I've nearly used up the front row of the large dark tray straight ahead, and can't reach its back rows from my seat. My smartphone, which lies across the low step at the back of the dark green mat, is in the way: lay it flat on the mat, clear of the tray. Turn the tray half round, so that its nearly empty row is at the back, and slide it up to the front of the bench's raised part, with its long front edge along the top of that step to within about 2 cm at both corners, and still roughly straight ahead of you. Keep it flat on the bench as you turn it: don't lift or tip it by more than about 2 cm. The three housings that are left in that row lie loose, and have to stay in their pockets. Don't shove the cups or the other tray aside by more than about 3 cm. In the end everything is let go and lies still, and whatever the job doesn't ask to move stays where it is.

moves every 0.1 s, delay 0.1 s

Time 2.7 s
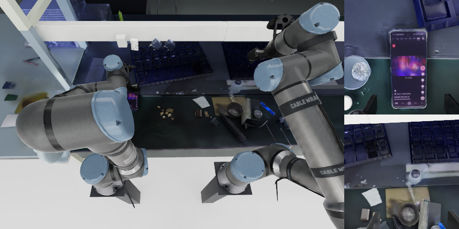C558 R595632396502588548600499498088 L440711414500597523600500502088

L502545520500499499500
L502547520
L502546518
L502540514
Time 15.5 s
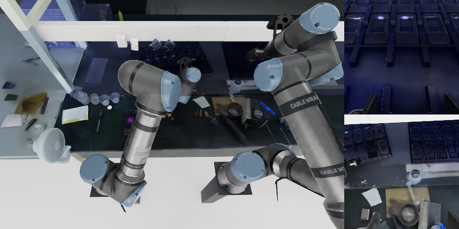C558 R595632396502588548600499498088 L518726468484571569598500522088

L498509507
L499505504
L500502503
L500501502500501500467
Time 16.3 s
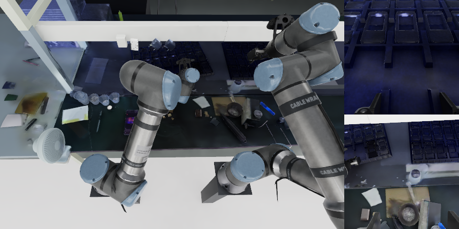C558 R595632396502588548600499498088 L518729471485571569598500521077

L500499500500500500478
L500500500500500500478
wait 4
L500497500
L500494500
L500494500
L500494500
L500496500
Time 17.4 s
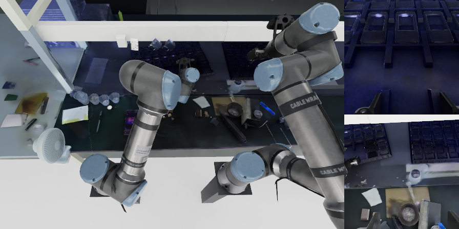C558 R595632396502588548600499498088 L518728471485571569598500521078

L500497500
hold
hold
hold
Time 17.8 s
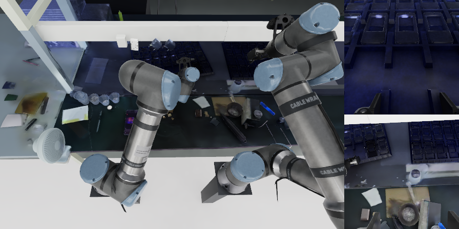C558 R595632396502588548600499498088 L518727471485571569598500521078

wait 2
L495501494500504500490
L490501488501507500490
L481501479501514500490
L474501472501519500490
L468500468500524500490
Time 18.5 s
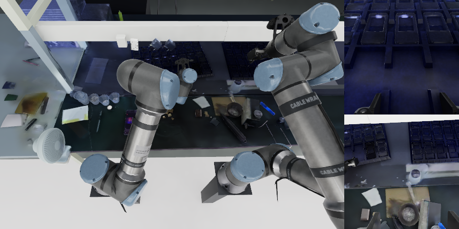C558 R595632396502588548600499498088 L516728468489571570599500516078

L464500465500527500490
R493510504501498500500 L462499466500529500490
R487520508502496501500 L461499467501531500490
R475538516504492501500 L460499470501531500490
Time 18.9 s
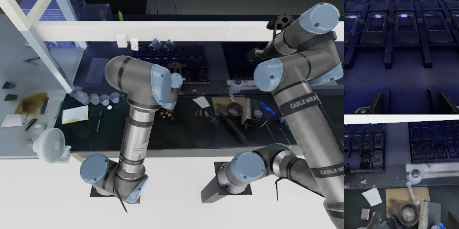C558 R595633397502588548600499498088 L507728460504571570600500495077

R465553523506488502500 L460499473501531500490
R454569529508485503500 L461499476501531500490
R447580533509483503500 L461498479501531500490
R442587536510481503500 L462498483501531500490
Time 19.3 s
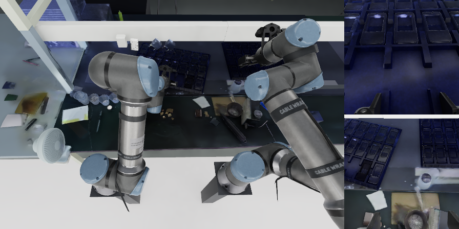C558 R587644402496585552600500507088 L498728454521571567595500469077

R439591537510481504500 L463498486501531500490
R438593537511480504500 L464498490501531500490
R437594536511480504500 L464499492500531500490
R438594536511480504500 L466499495500531500490
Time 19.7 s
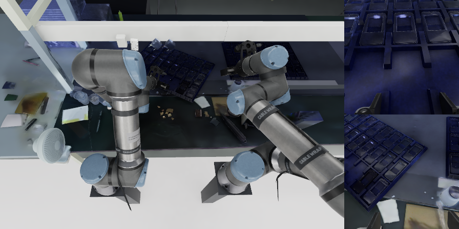C558 R573665411485580558597502522088 L489728450538571559584501446077

R438594535511480503500 L467499498500531499490
R438594536511480503500 L468499501500531499490
R438593536511480503500 L470498504500531499490
R435589540511479504500 L472498507501531499490
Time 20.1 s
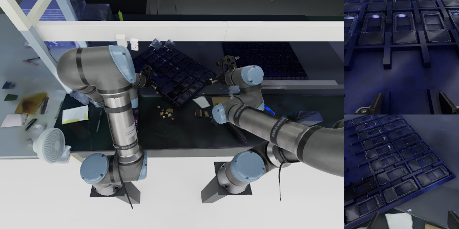C558 R557687421473574561592502538088 L481728449552572547567500426077

R432584544511479504500 L473498509501531499490
R428573551509471504500 L475498511501531499490
R425562557507464504500 L477498513500531499490
R424548563505457503500 L479498515500530499490
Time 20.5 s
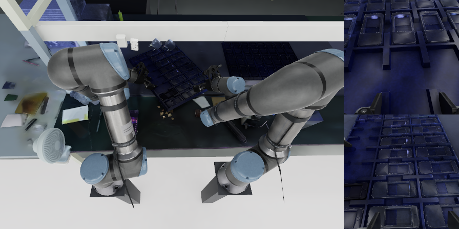C558 R541707432459568561583501555088 L474728451562571532546500411077

R423536567503453503500 L482498517500530499490
R423524571502451502500 L485499517500529499490
R424516574501450502500 L488499517500527499490
R424510575501449503500 L491500514500522499490
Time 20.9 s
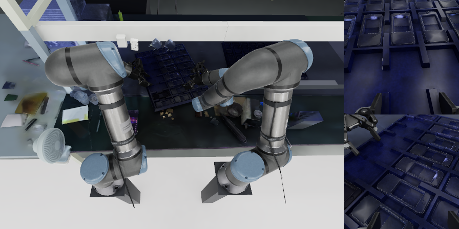C558 R522717447438566543557501582088 L469728455568571516522500403077

R424506576501449503500 L494500512500518500490
R429504572501452503500 L496501508500512500490
R433502568501455503500 L498502505500508500490
R445501555500463503500 L499502503500504500514
